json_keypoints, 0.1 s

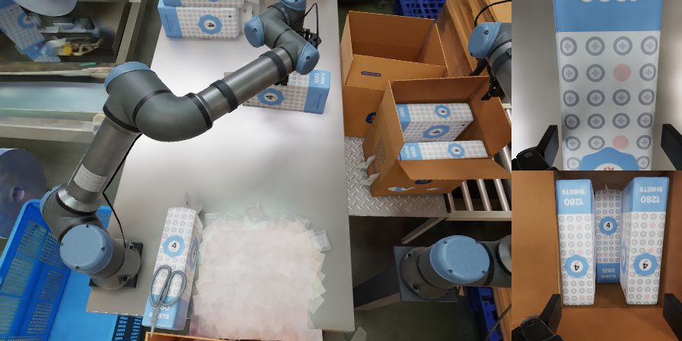R 505 -623 588, -1 1 -100, 100 5 -1, 88. L 646 -46 470, 0 0 -100, -99 11 0, 88. Camera -201 27 1415, 44 2 -90, 3 -100 -1
{"right": {"points": [505.6, -623.4, 708.2, 451.1, -625.6, 588.5, 558.5, -619.8, 587.9]}, "left": {"points": [646.5, -46.4, 590.4, 592.6, -40.6, 470.6, 699.6, -52.1, 470.2]}}

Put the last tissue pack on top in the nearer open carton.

{"right": {"points": [505.3, -623.3, 708.2, 451.0, -625.6, 588.5, 558.5, -619.7, 588.0]}, "left": {"points": [647.0, -46.9, 609.8, 593.5, -41.7, 489.8, 700.5, -53.4, 489.9]}}
